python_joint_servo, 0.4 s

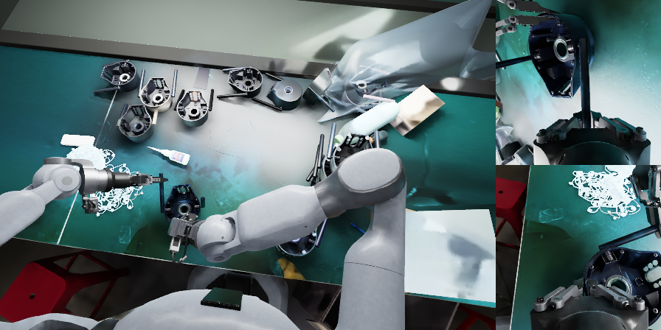R joints -156 -82 92 117 94 -26 30, 243 214 46, 13 59 -80, 99 -9 9, 6. L joints 135 -1 -72 -104 66 -37 -15, 383 283 65, 30 -63 -71, 4 75 -66, 12. Camera 187 -30 867, 34 4 -94, 13 -99 0
right.servo_j([-2.721, -1.440, 1.601, 2.041, 1.638, -0.459, 0.517])
right.gripper.move(0.006)
left.servo_j([2.348, -0.021, -1.260, -1.816, 1.155, -0.650, -0.264])
left.gripper.move(0.012)

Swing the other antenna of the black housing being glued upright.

right.gripper.move(0.000)
left.servo_j([2.298, -0.163, -1.357, -1.880, 1.721, -0.655, -0.668])
left.gripper.move(0.011)
